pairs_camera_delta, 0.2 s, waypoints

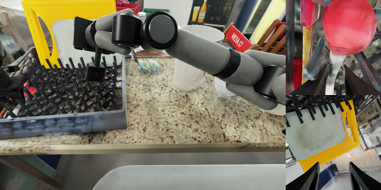R -162 -157 415, -57 -18 81, -82 -1 -58, 44. L -467 25 534, -1 70 72, 95 -22 24, 24. Base. Camera 447, 1 -71 -71

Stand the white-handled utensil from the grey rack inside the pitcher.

R: position x=+0 y=+0 z=+0 grip=+1 | L: position x=+0 y=+0 z=+1 rotation rx=+0.1 ry=+0.0 rz=+0.0 grip=-1 | base forward=+0 left=+0 turn_left=+0.0
